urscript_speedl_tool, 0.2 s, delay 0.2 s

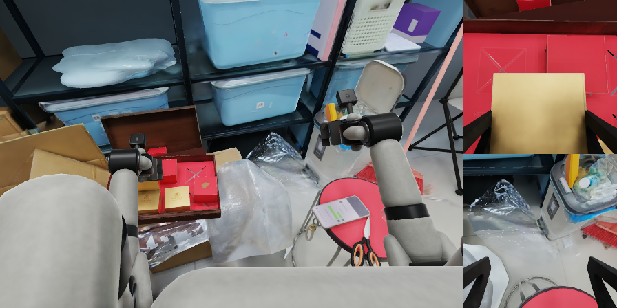R 326 454 537, 11 65 75, 98 -19 2, 89. L -288 585 485, -15 81 56, 99 7 15, 77. Base. Camera 697, 0 72 70, 100 1 0

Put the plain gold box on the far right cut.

speedl(in_tool([0.000, 0.000, 0.000, 0.00, 0.00, 0.00]), a=5) # right
rq_move(2) # right
speedl(in_tool([0.030, 0.134, 0.030, -0.01, -0.03, 0.00]), a=5) # left
rq_move(41) # left
set_base([0.000, 0.000, 0.00])
